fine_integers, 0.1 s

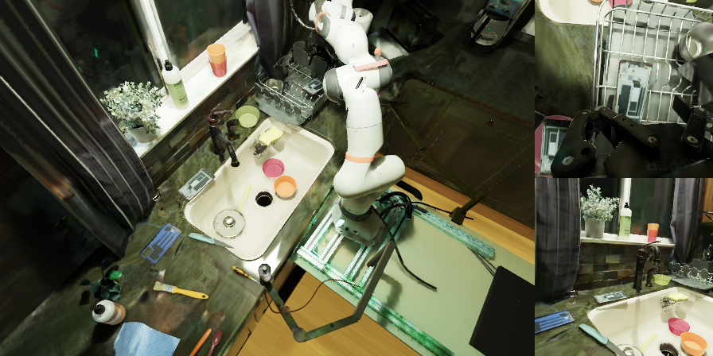R -463 -502 191, 28 -5 -96, 8 -99 7, 88. Camera 652 64 1182, -41 -32 -85, -62 79 0
-46283,-50166,19123,30471,1308,4286,8793

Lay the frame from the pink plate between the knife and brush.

-47841,-47931,20141,30340,4698,4035,8835
